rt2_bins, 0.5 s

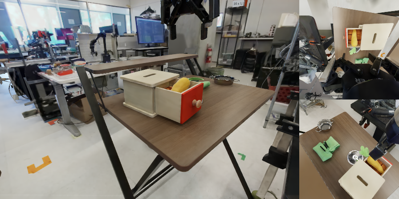R 599 184 222, 1 -16 -99, 100 6 0, 89. Camera 352 557 229, 68 -62 -39, -68 -73 -3

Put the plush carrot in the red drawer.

0 128 128 127 128 128 128 0
